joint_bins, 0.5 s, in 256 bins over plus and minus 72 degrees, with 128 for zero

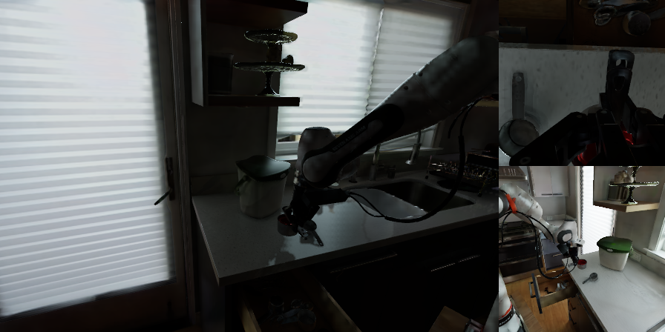R joints 0 0 4 -136 0 142 19, 522 34 105, 9 0 -100, 27 96 3, 17. Camera 52 613 543, 76 -59 -29, -61 -80 3

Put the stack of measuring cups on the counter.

128 138 127 130 127 137 128 1
